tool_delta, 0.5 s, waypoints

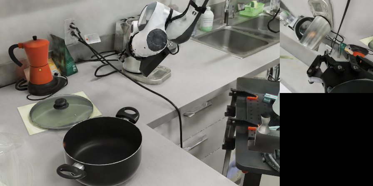R -58 547 1300, -32 46 83, -67 50 -54, 62. Camera 751, 0 50 87, 100 0 0

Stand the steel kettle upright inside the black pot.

R603318538533471494499
